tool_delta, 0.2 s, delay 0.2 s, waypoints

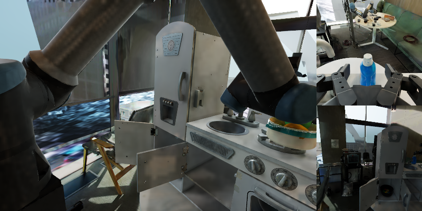R 468 98 575, 69 50 51, 60 0 -80, 66. Camera 235, 1 24 97, 100 -4 0

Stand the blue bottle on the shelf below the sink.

R468500564492500505499
